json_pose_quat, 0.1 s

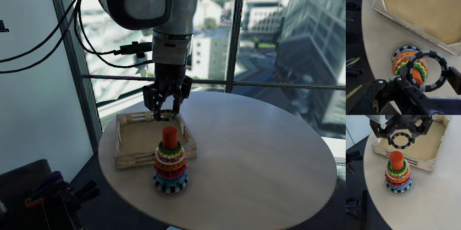R 495 -39 223, -1 15 -99, 100 3 -1, 61. Camera 204 -437 487, 54 69 -48, 78 -63 -1
{"arm": {"position": [0.495, -0.039, 0.223], "rotation": [0.058, -0.695, -0.715, -0.052], "gripper": 0.061}}

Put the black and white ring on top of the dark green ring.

{"arm": {"position": [0.481, -0.056, 0.227], "rotation": [0.067, -0.685, -0.723, -0.055], "gripper": 0.021}}
